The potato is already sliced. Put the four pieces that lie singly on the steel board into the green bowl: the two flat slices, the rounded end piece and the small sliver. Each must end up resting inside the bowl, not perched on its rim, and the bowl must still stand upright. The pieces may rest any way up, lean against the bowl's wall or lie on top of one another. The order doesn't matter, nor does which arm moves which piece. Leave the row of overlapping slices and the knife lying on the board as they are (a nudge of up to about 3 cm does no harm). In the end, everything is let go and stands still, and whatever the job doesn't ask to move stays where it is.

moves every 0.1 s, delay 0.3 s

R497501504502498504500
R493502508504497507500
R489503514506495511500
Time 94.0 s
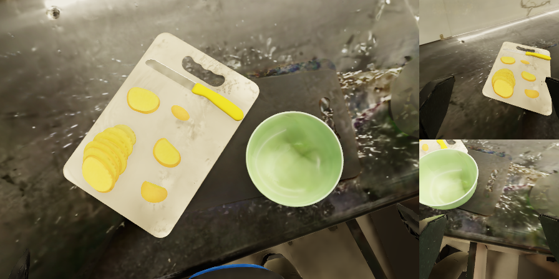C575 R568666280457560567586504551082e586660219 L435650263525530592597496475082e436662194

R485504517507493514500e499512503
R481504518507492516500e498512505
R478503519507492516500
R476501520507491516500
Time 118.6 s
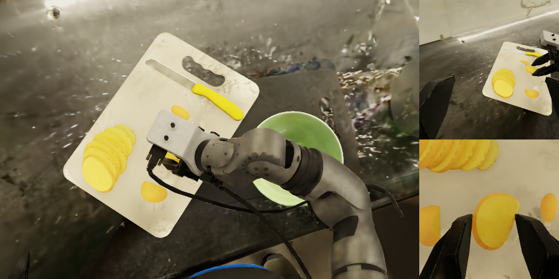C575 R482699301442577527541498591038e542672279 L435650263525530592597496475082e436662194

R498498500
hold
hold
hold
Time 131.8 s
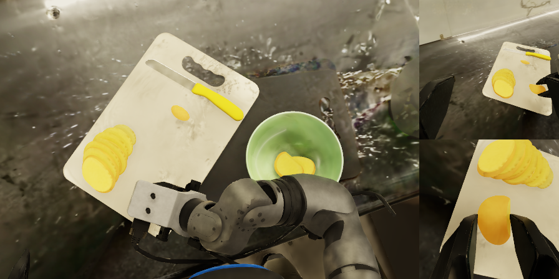C575 R475695283435568533529482594028e539677276 L435650263525530592597496475082e436662194

R526487528506502499490
R528486524505502499490e530480502
R529486521503502499490e531479500
R530486518502503500490
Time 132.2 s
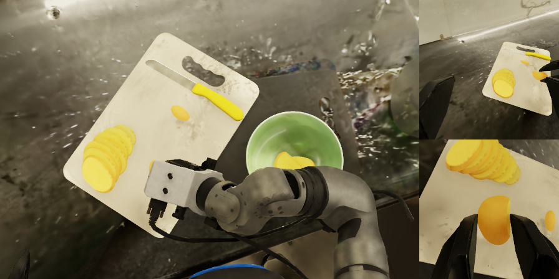C575 R481692291435566538529475592028e546673278 L435650263525530592597496475082e436662194

R529486514500502501490
R533484513499503501490
R536485511499504500490
R538485508498504499490
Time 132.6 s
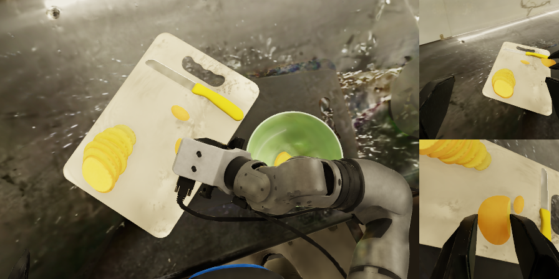C575 R491688298437566541531473591028e556667278 L435650263525530592597496475082e436662194

R540486505498504499490e532479480
R541487502497505498490e531478477
R541489500496505498490
R525493498497503499490
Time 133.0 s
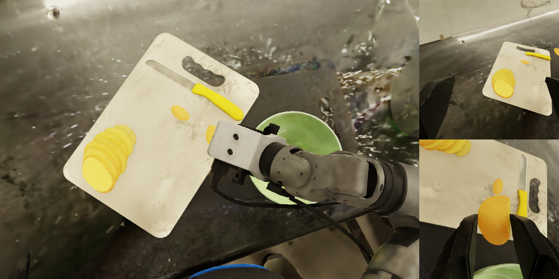C575 R504683302439568541534475591028e566662274 L435650263525530592597496475082e436662194

R527500497495505497490
R532505496493506496490
R534507496493507495490
R527516495492506495490
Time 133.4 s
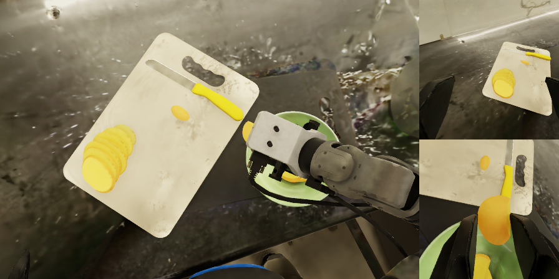C575 R516680301443571541537478590028e575655267 L435650263525530592597496475082e436662194

R521522496492505495490
R520526496491505495490
R517521498493505495490
R513519498494504496490
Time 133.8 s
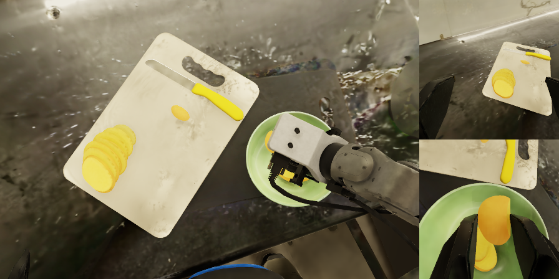C575 R524684299448578536541486590028e579654262 L435650263525530592597496475082e436662194

R511517498495503497490e502499496
R509516498496503497490e502500496
R507513500497503498490
R506511500497502498490
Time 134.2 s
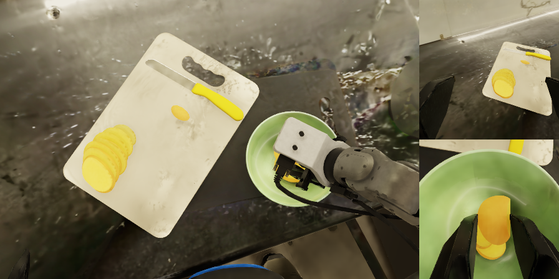C575 R528691297453583530543492590028e580655260 L435650263525530592597496475082e436662194

R507510500497502498490
R507509500498503498490
R507509500498503498490
R506509500498502498490
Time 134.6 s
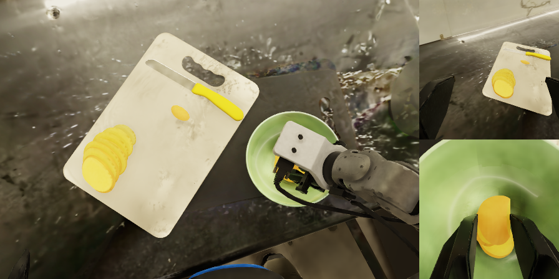C575 R529695295454585526543495590028e580656260 L435650263525530592597496475082e436662194

R505506500
R506504502500502499514
R506503502500502499514
R506502503500502499512
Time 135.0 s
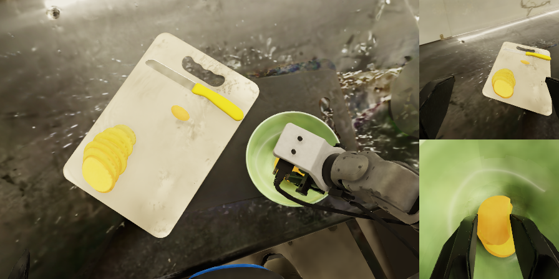C575 R529697295455586525543497590028e580656260 L435650263525530592597496475082e436662194

R505500503
R505501503
R504501502
R503501501
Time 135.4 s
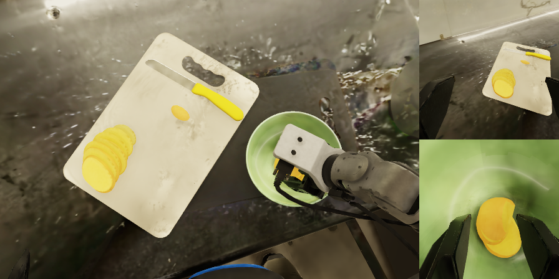C575 R530698294455586524543498590041e581657259 L435650263525530592597496475082e436662194

R503501501
R502500501
hold
hold
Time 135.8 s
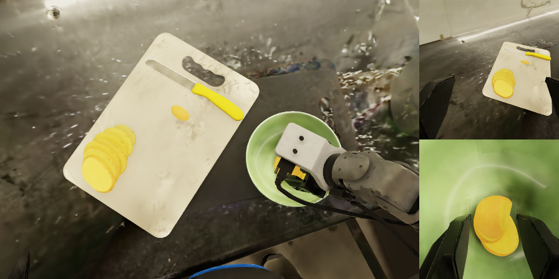C575 R530698295455586524544497590041e581657259 L435650263525530592597496475082e436662194

hold
R494488507504499503500
R488477515508498506500
R477462523513497511500
R470453527515496514500
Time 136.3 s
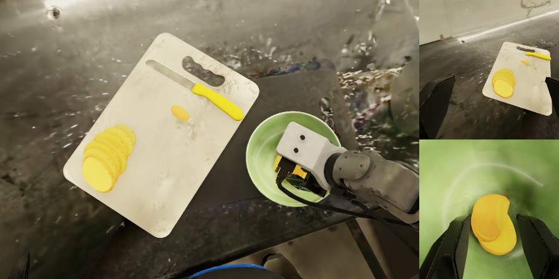C575 R531698295456586525545497589041e580656260 L435650263525530592597496475082e436662194

R465461525511496516505
R465472521505497516505
R473485515502498512500
R475499514498500508500
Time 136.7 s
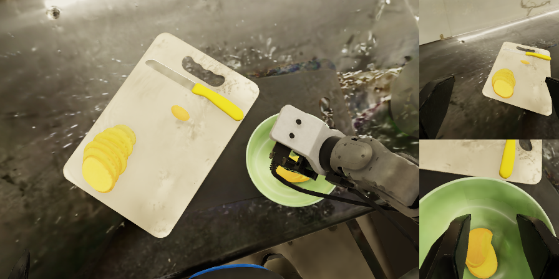C575 R523686302445576534542490590042e578656263 L435650263525530592597496475082e436662194

R473509514496500507500
R468515516495502505508
R469517517496503503508
R468516516497504501509
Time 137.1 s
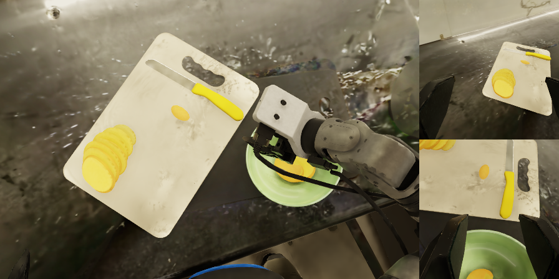C575 R512682307433567533541497591045e573659269 L435650263525530592597496475082e436662194

R469514516497505499505
R468512515498506497500
R471512513498506495500e463507514
R481508508499504496500
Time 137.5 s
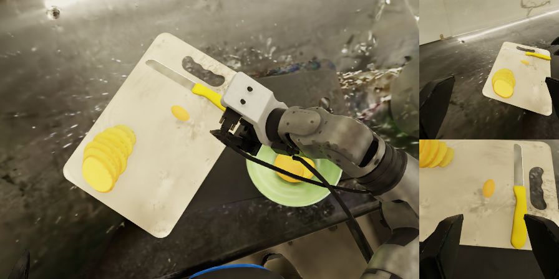C575 R501688312432566531545504589055e563665275 L435650263525530592597496475082e436662194

R485506506500503496500
R486503506502503496500
R481504502501501496500
R485505502501501496500
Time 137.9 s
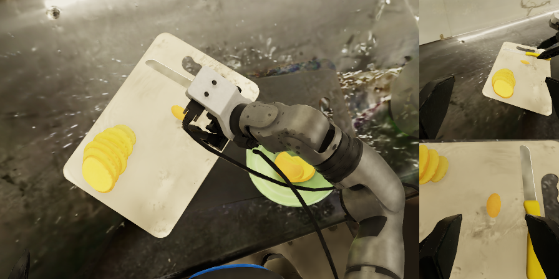C575 R492693315437571533551505586056e552667279 L435650263525530592597496475082e436662194

R488504501501501496500
R489502500501501497500
R490501499
R490500499501499498500
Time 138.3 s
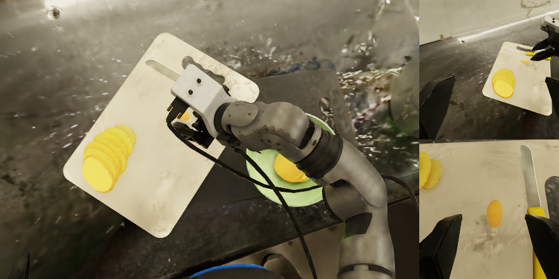C575 R488696316442573534554504584056e546668280 L435650263525530592597496475082e436662194

R489500499501499498500
R489500499501499497500
R491499499
R493497499
